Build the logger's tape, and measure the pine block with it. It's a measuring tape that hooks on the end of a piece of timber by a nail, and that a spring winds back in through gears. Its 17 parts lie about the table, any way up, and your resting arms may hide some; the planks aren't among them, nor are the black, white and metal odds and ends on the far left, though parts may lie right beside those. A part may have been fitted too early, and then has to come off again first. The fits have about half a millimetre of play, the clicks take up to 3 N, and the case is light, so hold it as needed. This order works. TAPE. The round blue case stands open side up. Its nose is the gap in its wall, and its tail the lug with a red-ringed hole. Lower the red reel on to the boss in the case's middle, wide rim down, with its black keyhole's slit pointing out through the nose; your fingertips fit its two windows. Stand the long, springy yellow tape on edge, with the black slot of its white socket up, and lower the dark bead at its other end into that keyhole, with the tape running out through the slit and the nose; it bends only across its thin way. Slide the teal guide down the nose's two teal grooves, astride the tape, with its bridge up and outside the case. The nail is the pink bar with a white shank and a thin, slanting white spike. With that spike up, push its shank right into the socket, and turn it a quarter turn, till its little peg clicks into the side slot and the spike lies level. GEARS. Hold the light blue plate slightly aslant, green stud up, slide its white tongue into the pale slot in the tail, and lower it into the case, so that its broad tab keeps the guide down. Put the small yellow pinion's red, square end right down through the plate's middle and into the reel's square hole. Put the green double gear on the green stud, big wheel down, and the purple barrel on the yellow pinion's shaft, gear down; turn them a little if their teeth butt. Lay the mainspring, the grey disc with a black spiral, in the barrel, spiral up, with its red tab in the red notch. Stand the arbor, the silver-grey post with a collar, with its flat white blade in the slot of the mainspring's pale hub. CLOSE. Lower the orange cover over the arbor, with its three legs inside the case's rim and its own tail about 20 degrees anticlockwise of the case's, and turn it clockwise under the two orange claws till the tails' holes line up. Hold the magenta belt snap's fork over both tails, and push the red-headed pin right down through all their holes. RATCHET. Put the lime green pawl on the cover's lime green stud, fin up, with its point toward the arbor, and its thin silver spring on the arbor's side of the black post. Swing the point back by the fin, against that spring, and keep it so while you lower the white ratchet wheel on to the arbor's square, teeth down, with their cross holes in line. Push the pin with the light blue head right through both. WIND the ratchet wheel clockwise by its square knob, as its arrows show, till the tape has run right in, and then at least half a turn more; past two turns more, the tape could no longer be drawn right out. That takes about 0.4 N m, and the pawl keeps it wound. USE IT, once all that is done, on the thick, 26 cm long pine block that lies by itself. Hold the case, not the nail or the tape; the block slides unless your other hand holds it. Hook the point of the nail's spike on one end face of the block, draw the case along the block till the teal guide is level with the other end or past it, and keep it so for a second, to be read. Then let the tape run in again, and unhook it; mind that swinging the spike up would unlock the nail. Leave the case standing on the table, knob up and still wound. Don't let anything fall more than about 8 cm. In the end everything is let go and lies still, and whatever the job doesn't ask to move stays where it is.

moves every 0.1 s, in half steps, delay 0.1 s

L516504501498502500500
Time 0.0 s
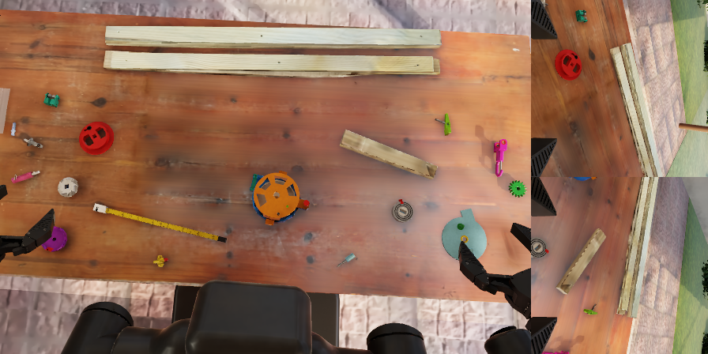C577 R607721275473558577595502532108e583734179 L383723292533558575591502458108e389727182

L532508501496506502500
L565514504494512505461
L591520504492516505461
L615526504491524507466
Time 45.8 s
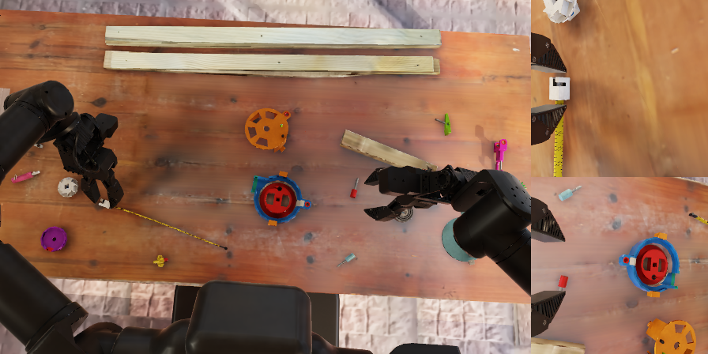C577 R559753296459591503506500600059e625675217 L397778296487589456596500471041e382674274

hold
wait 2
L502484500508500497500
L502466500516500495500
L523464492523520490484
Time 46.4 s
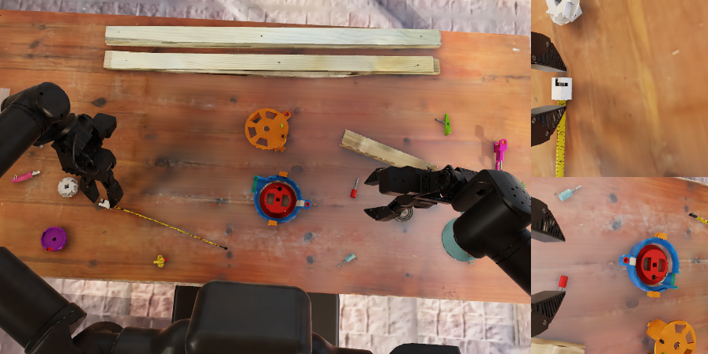C577 R559753296459591503506500600059e625675217 L397776296488591460596500471042e379673271

L547470486527542488484
L572480478525556484488e468486457
L580490477521562482500e481490472
L582494469517566482500
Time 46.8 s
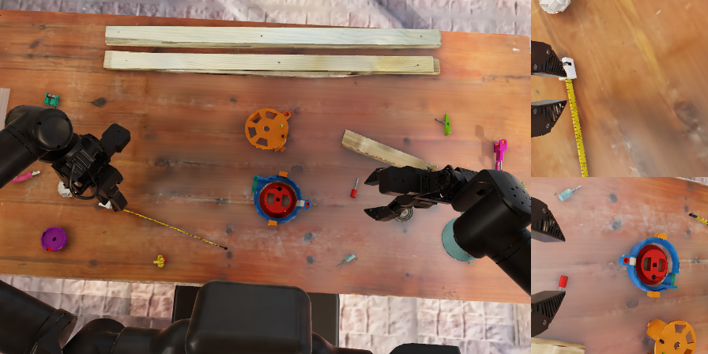C577 R559753296459591503506500600059e625675217 L406771293487597480583500444028e371671261

L580496469516566481500
L581496465514566479500
L581496465512564479500e488500479
L581498463508564477500e488496479
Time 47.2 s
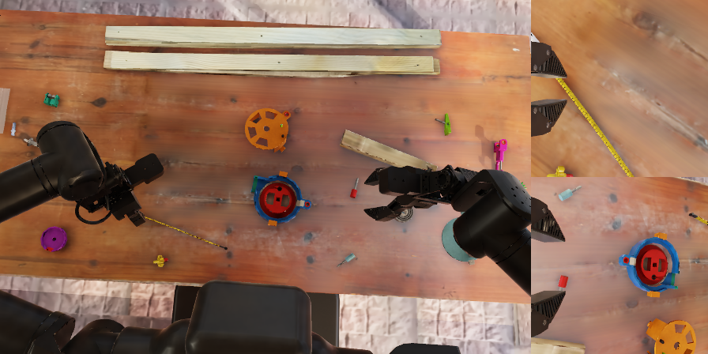C577 R559753296459591503506500600059e625675217 L421771288495600497547499412027e367673255

L575498459506566477500
L577498457504564478500
L576500455500564478500
L567500460498558478500
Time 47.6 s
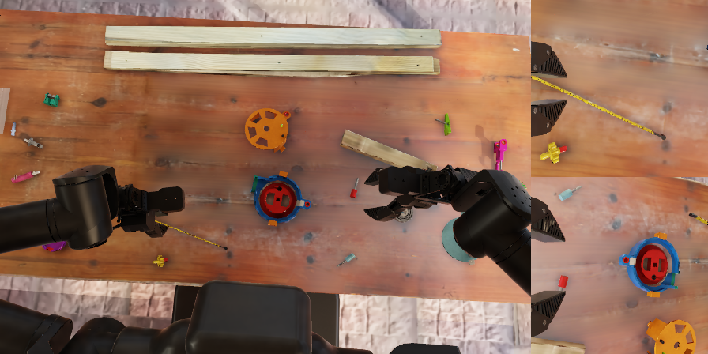C577 R559753296459591503506500600059e625675217 L438771282512599501500501400027e365673251

L557502463494552480500
L540502474495536486500
L523502486497522492500
L510502495500510498500
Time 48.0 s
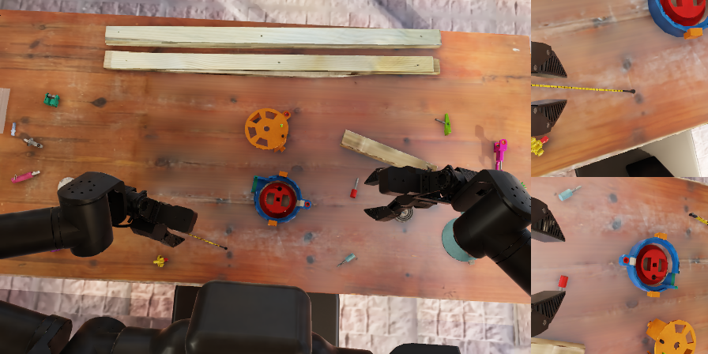C577 R559753296459591503506500600059e625675217 L449770277524597493468501405027e365674250

L500502498
L500502498
hold
hold
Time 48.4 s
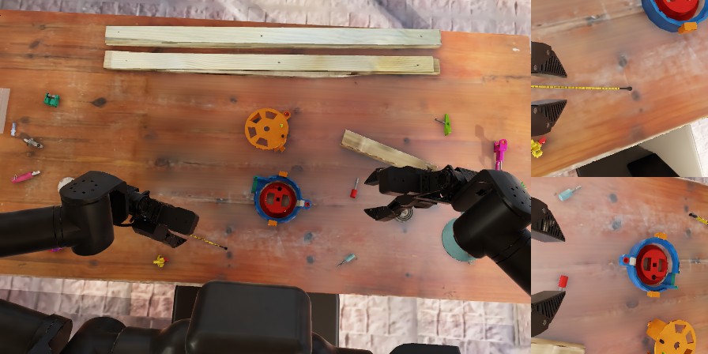C577 R559753296459591503506500600059e625675217 L449771276524597492466501406027e365673251

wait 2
L504510500
L506522499498500498500
L508534497
L510542497
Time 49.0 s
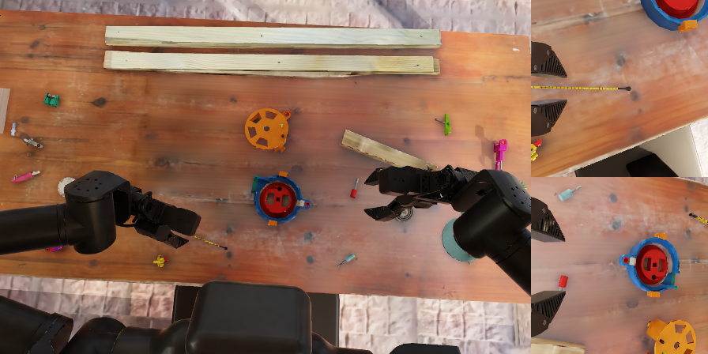C577 R559753296459591503506500600059e625675217 L450774276524597492465501406027e366674254

L510536495
L506528495
L504516498
L502508498
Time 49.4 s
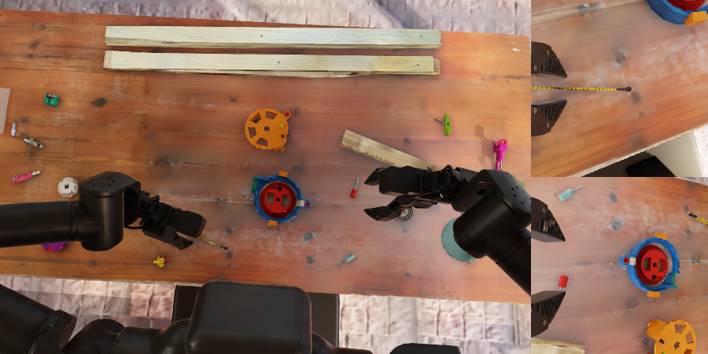C577 R559753296459591503506500600059e625675217 L452780275524597491466500406027e369674258

L500504502500500500473
L500502502500500500473
L500500500500500500482
hold
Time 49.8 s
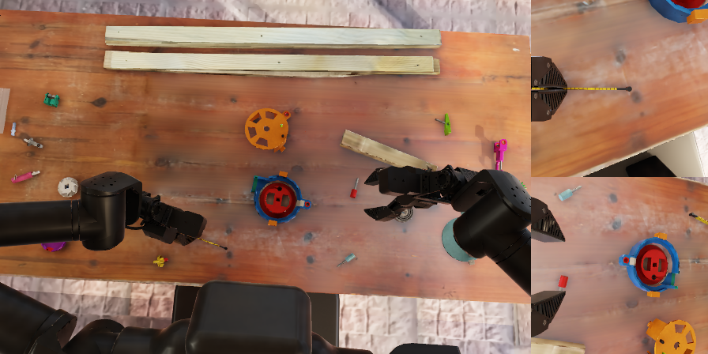C577 R559753296459591503506500600059e625675217 L452781275524597491465500406002e369675259

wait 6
L500482500
L500466502
L525450530504498498498
L549442554508494497498
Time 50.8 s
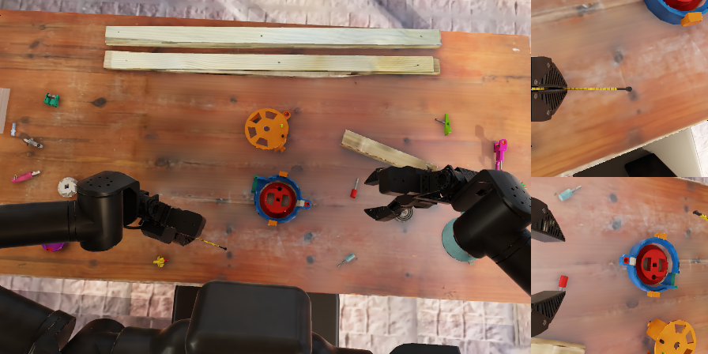C577 R559753296459591503506500600059e625675217 L453776275525596491466499406003e370673259

L572448584512492497498
L583456595512490497498
L587478601514488497498
L591494602514488495498
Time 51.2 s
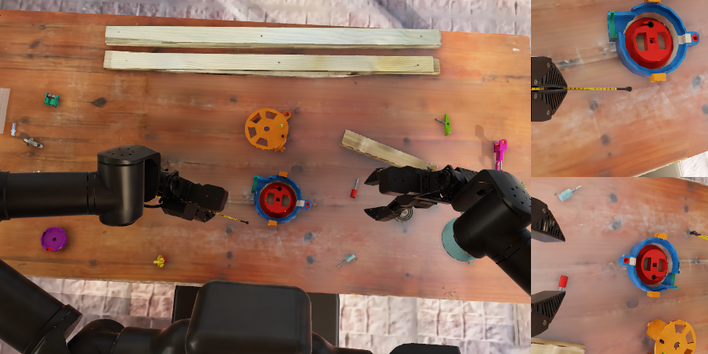C577 R559753296459591503506500600059e625675217 L468767291527596499473507404003e380668271

L584518593510488497498
L580532587510488497498
L546534546524494494498
L515530515541498492498
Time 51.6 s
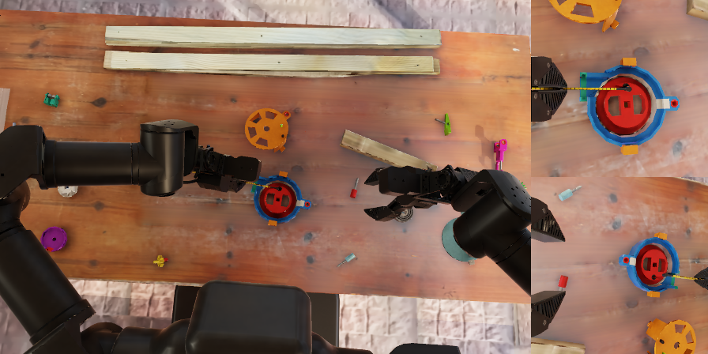C577 R559753296459591503506500600059e625675217 L484770310530595512481519404003e394671283

L501524486547500492498
L500516478549500492498
L498512476534502493498
L500510480520504496498
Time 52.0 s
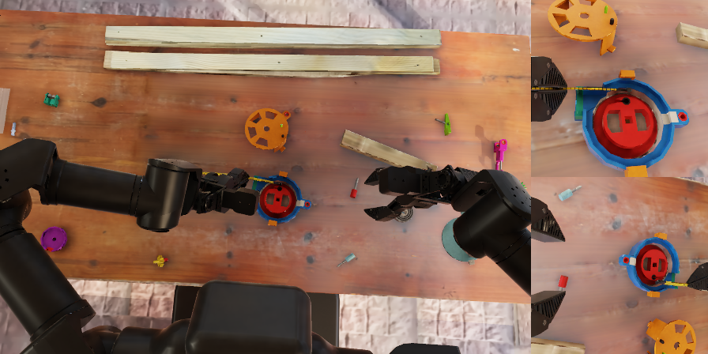C577 R559753296459591503506500600059e625675217 L486773311535582545485552416002e391678282

L497506494510500499498
L499504492
hold
hold
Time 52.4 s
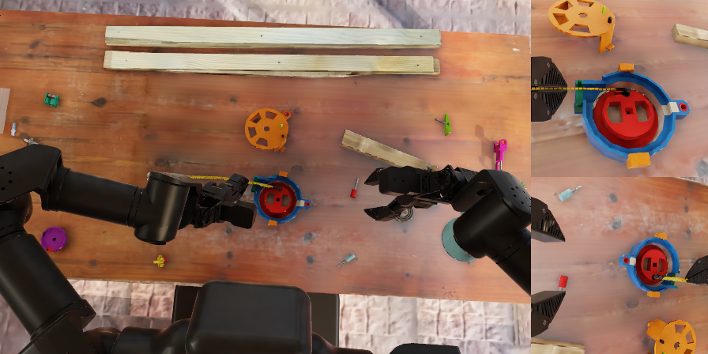C577 R559753296459591503506500600059e625675217 L485774310536579550485558420003e390681281

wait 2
L500504500500498498498
L500506498500494496498
L498508496
L498508498
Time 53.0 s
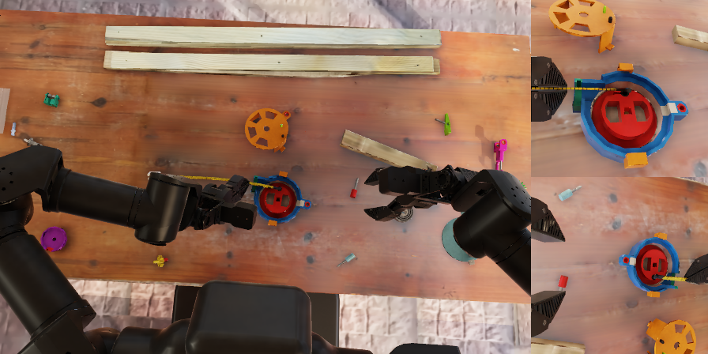C577 R559753296459591503506500600059e625675217 L485775309537578550488558419003e390682281

L498508496
L495508494
L495510492
L495508492
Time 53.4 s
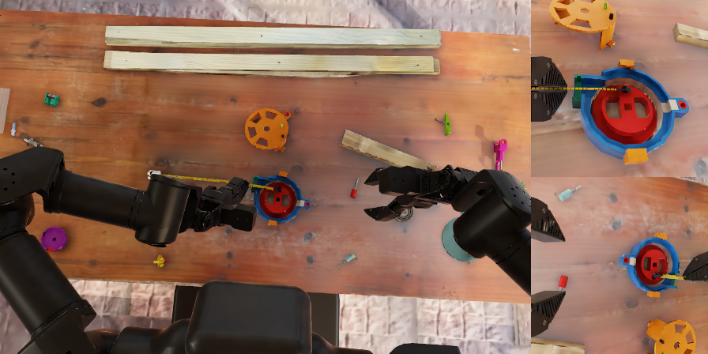C577 R559753296459591503506500600059e625675217 L485776308537578551488558419003e390683281

L497504494
L498502498
hold
hold
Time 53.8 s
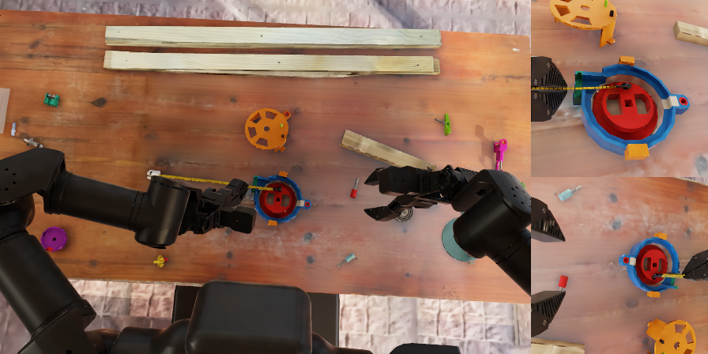C577 R559753296459591503506500600059e625675217 L485777307536578551488558419003e390684280

L498502502
L498504502496500500498
L498502504488500501498
L499498508484500503498
L501494512478500504498
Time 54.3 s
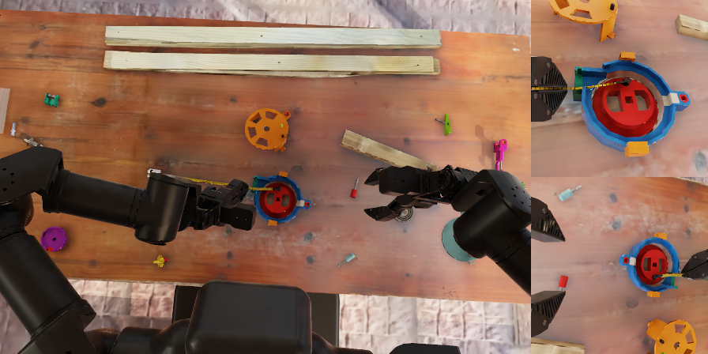C577 R559753296459591503506500600059e625675217 L485778307536582545487552416003e390683281

L503492512472500504498
L501492516470500507498
L502494520468500507498
L500496520468498507498
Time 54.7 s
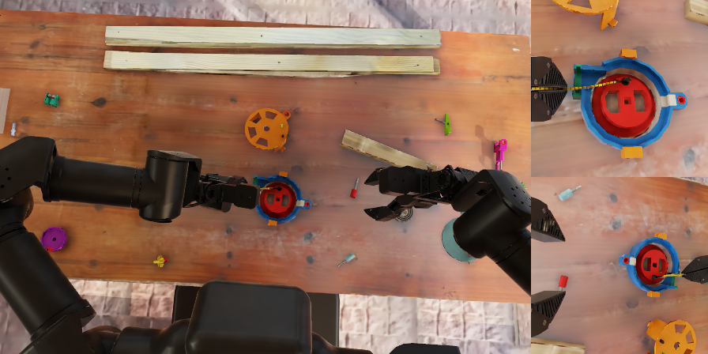C577 R559753296459591503506500600059e625675217 L485777307533591525484531406003e393677282

L498496518470498507498
L499498516474498506498
L499502516478498504498
L499504512482500504498
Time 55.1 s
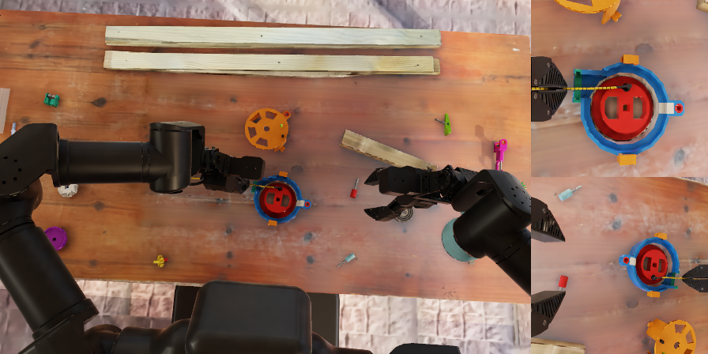C577 R559753296459591503506500600059e625675217 L485777309529596504484509402003e398674285

L497506510486500503498
L497508508494500503498
L497510506
L496510500
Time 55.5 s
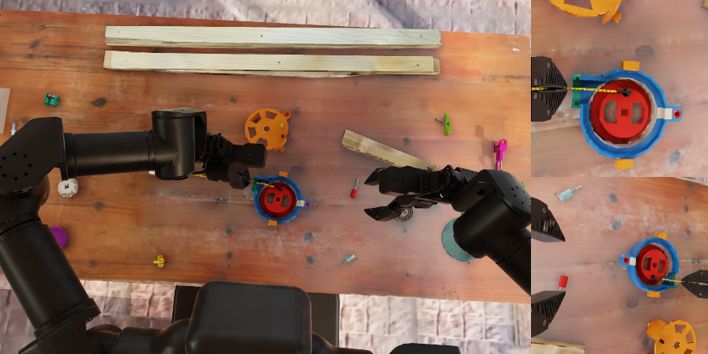C577 R559753296459591503506500600059e625675217 L486777310528596497484501401003e401674287

L494508499
L494508499
L494508499
L494508497
L494508497
L494508497
L494508497
L494502497
L494496497
L496490498
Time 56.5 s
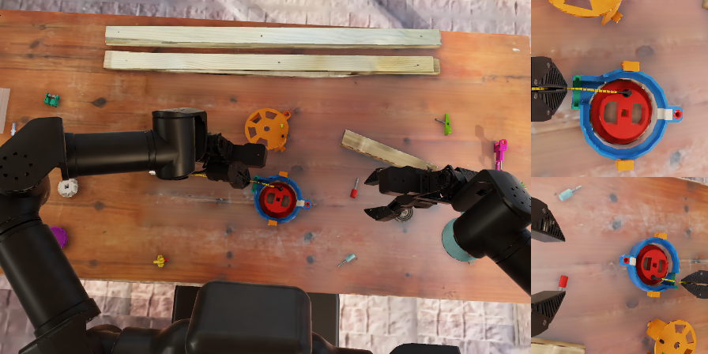C577 R559753296459591503506500600059e625675217 L486777310528596497484501401003e401674287

L496484502
L500484502508500499498
L500486502516498497498
L502492496528500494498
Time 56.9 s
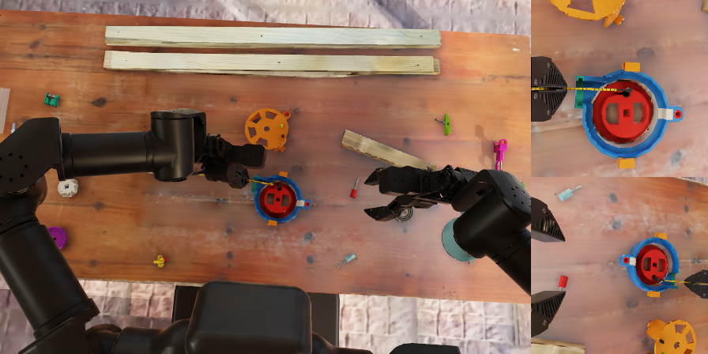C577 R559753296459591503506500600059e625675217 L485775310527596501484505401003e399673286

L500496496538500493498
L501500488538502493498
L501500488538502493498
L501502486538502493498
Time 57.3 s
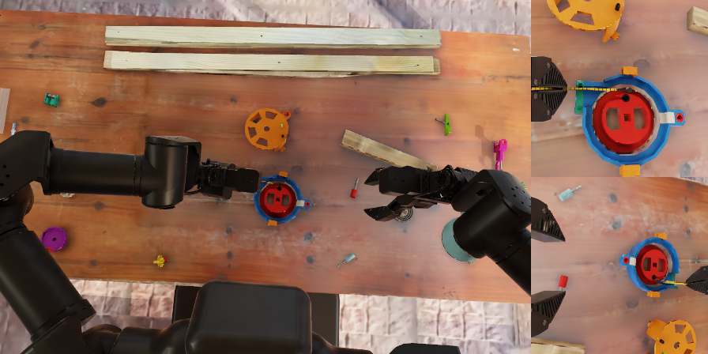C577 R559753296459591503506500600059e625675217 L485774311532591527486533407003e393675283

L499504486538502493498
L499506486528500496498
L499506486520500496498
L501504492510502497498
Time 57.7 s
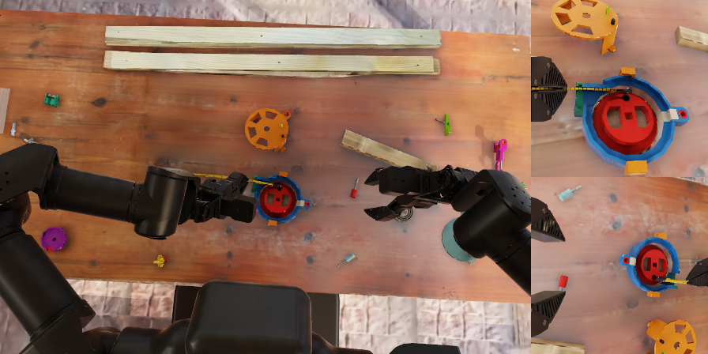C577 R559753296459591503506500600059e625675217 L485774311536579549488556418003e390681281

L497504492
hold
hold
hold
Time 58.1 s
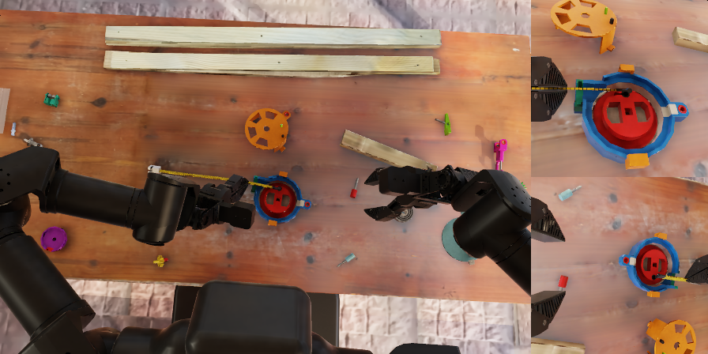C577 R559753296459591503506500600059e625675217 L485775309537578551488558419003e389682280

hold
L498502502
L496506504500498500498
L496508500
L498510498
L499510492
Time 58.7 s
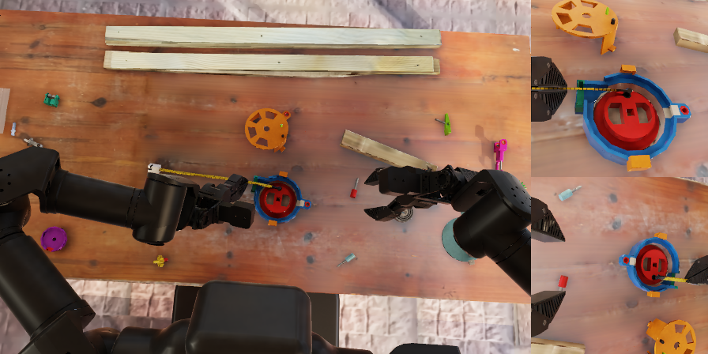C577 R559753296459591503506500600059e625675217 L485775310537578551489558420003e389683280

L497510490
L499508488
L499508488
L499506492
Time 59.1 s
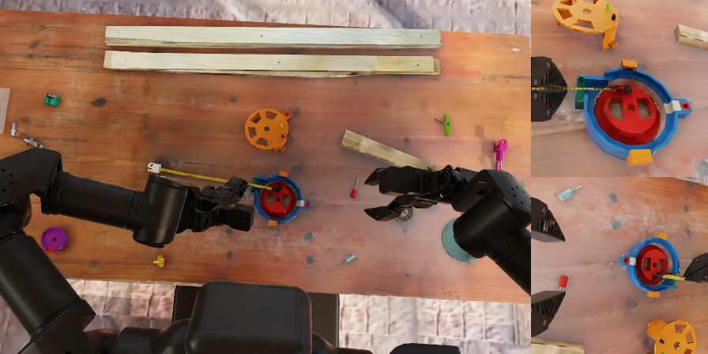C577 R559753296459591503506500600059e625675217 L484777309537577551489559420003e389683280

L500504496
L498504498
L498504498
L500502498
hold
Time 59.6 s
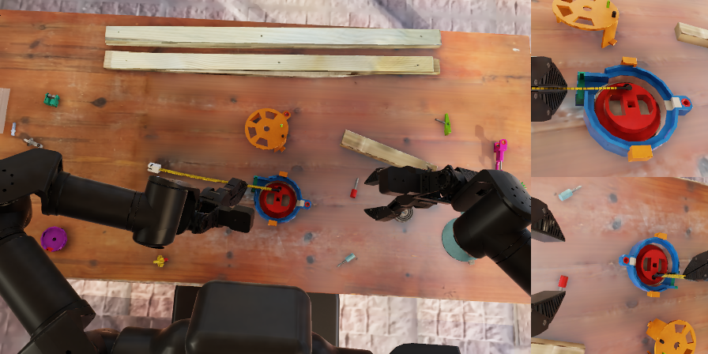C577 R559753296459591503506500600059e625675217 L484777308537578551489558419003e389683280

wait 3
L500500500
L500500502496500500498
L500500504488500503498
L503496508484500503498
L503494512478500504498
L501494510472500504498
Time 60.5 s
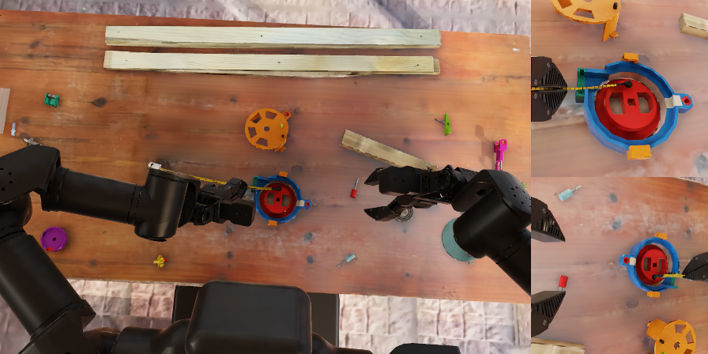C577 R559753296459591503506500600059e625675217 L484778307535584542487549414003e390681281

L501492516468500505498
L501492516466500507498
L502494518468498507498
L501496516470498505498
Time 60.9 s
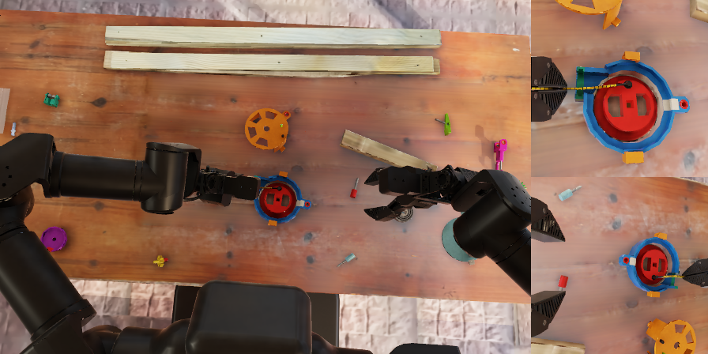C577 R559753296459591503506500600059e625675217 L484778308531593520485525404003e393676283

L501496514474498504498
L501498514478500504498
L501500510482500504498
L499502512486500503498
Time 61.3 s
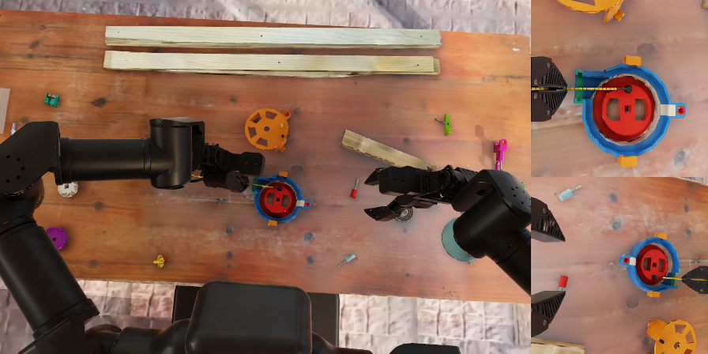C577 R559753296459591503506500600059e625675217 L485777309528596502485506401003e398674286

L499504506492500501498
L497506506
L498506500
L496504500
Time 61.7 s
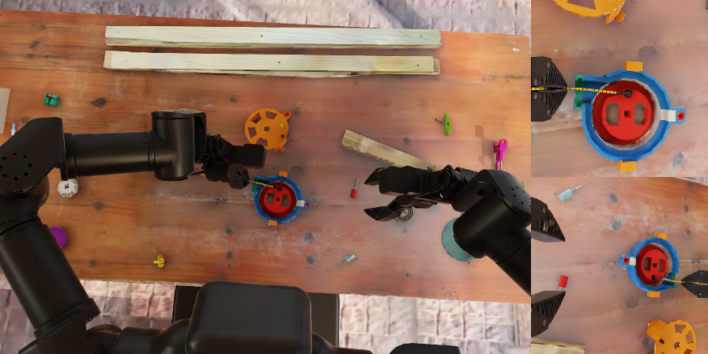C577 R559753296459591503506500600059e625675217 L485778310527596498485502401003e400674287

L496504498
L496502498
L496502498
hold
hold
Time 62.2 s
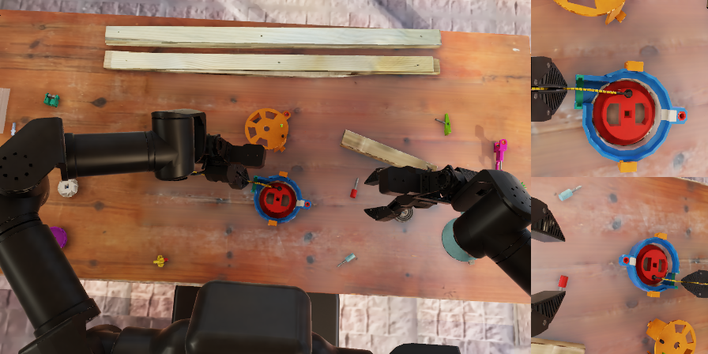C577 R559753296459591503506500600059e625675217 L485778310527596497485502401003e400675287

hold
hold
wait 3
L500496502
L500490502
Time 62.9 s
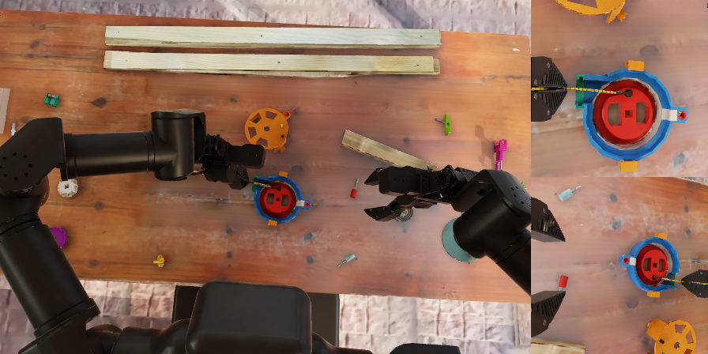C577 R559753296459591503506500600059e625675217 L485778310527596497485501401003e400674287

L500484502
L502478502
L504480502508500499498
L506484501516500497498
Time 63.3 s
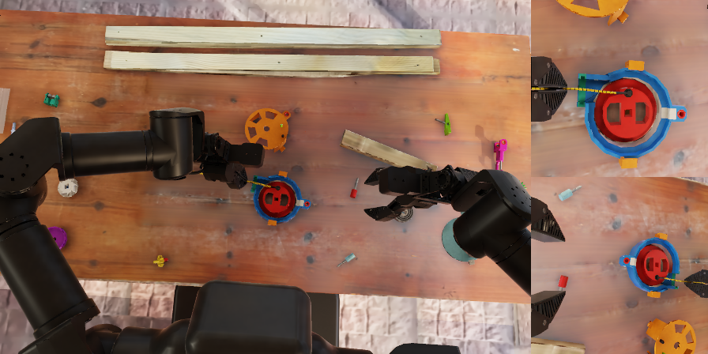C577 R559753296459591503506500600059e625675217 L484776310527596498485502401003e399673286

L506490495528500494498
L506492495537500491498
L505496488539502493498
L505498488539502493498
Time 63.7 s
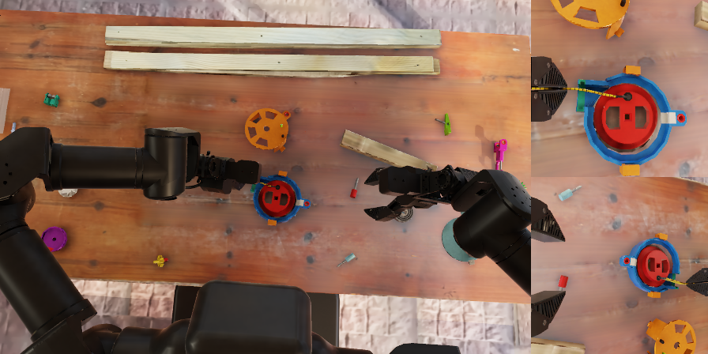C577 R559753296459591503506500600059e625675217 L484775311531593521487526404003e394674283

L503498490538502493498
L499500490538502493498
L499504488530500495498
L499506484520500496498
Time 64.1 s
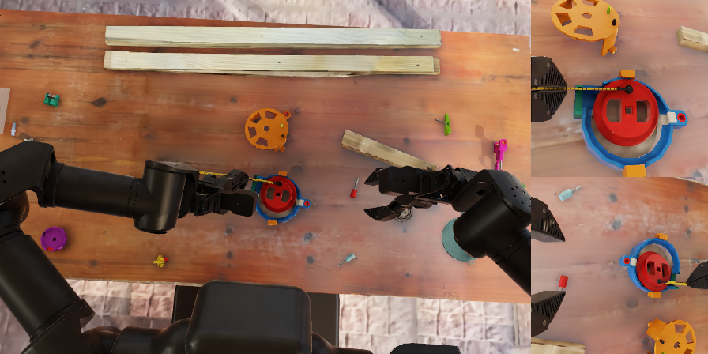C577 R559753296459591503506500600059e625675217 L485774311536581546488553416003e390679281

L499504492510500499498
L498504496
hold
hold
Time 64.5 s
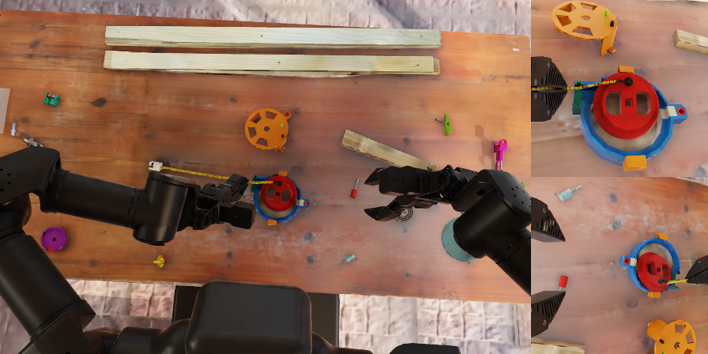C577 R559753296459591503506500600059e625675217 L485774310537577552489559420003e390682280

hold
L494502505501522516498
L491502509505542530498
L491500511506526520498
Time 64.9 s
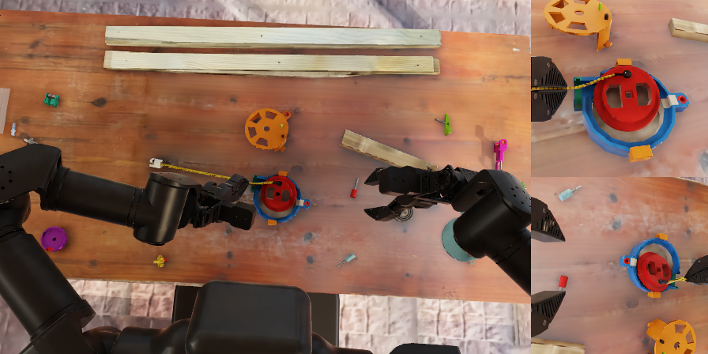C577 R559753296459591503506500600059e625675217 L485775310537580548476558422003e391679281

L490504503503506506498
L494508495
L495508492
L495510490
